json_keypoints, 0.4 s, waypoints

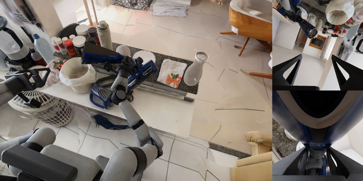R 602 37 318, 97 25 -3, 13 -40 91, 48. L 275 259 511, 93 0 -37, -14 93 -34, 89. Camera 29 -226 999, 50 17 -85, 33 -94 0
{"right": {"points": [485.5, 7.2, 321.3, 597.4, 50.5, 287.2, 606.1, 23.2, 349.0]}, "left": {"points": [163.2, 259.2, 555.6, 267.2, 310.0, 492.5, 282.0, 208.3, 529.5]}}

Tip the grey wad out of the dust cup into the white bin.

{"right": {"points": [485.5, 6.8, 328.2, 600.6, 41.1, 317.4, 603.0, 31.7, 338.6]}, "left": {"points": [163.2, 259.2, 555.6, 267.2, 310.3, 492.4, 282.1, 208.0, 529.6]}}
